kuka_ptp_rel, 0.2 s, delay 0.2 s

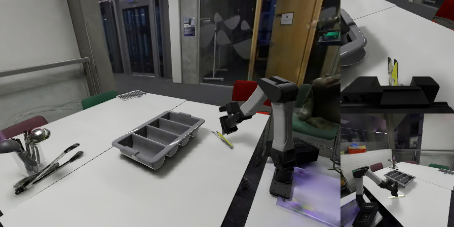R joints -34 103 47 14 5 5, 338 -243 41, 56 -49 -67, -66 -75 0, 28. Camera 14 753 646, 55 -73 -41, -81 -58 -5

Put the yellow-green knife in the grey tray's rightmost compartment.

PTP_REL {A1 -0.11, A2 1.20, A3 -0.20, A4 1.49, A5 -0.09, A6 -0.07}
GRIP(27.1)
